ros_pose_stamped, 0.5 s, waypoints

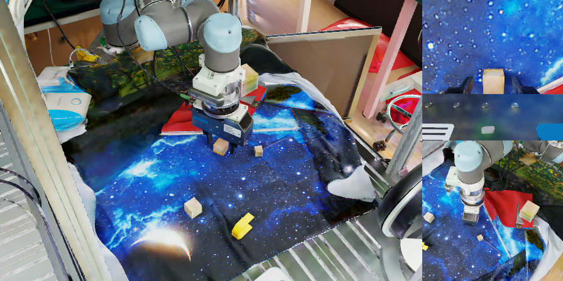R 537 39 25, 1 0 -100, -87 -49 0, 56. Camera 1196 -382 930, -57 34 -75, 51 86 0
pose: {position: {x: 0.5368, y: 0.0387, z: 0.0246}, orientation: {x: -0.862, y: 0.507, z: -0.003, w: 0.001}}
gripper: {position: 0.0563}

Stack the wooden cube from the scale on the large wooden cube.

pose: {position: {x: 0.5353, y: 0.0392, z: 0.0223}, orientation: {x: -0.860, y: 0.510, z: -0.003, w: -0.003}}
gripper: {position: 0.0146}
